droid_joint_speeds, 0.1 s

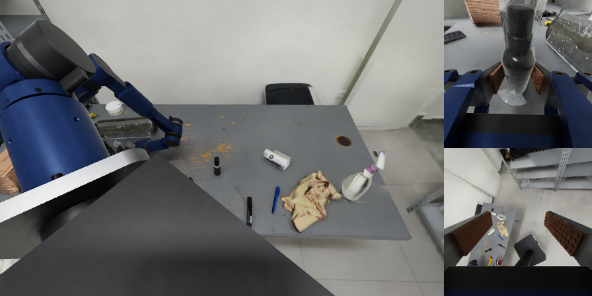R joints 98 -11 -121 -54 -139 -78, 254 -503 769, 59 2 -81, -51 -76 -39, 75. L joints 60 49 -58 124 -79 17, 153 795 69, -40 77 -50, 89 46 0, 38. Torso joints 281. Base. Head 40 51. Camera 6 39 871, 47 41 -78, 65 -76 -1

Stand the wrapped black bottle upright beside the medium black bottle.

[0.00, 0.00, 0.00, 0.00, 0.00, 0.00, 0.00, 0.01, 0.07, 0.11, 0.00, 0.03, 0.03, 1.00, 0.000, 0.000, 0.000, 0.00, 0.00, 0.00]
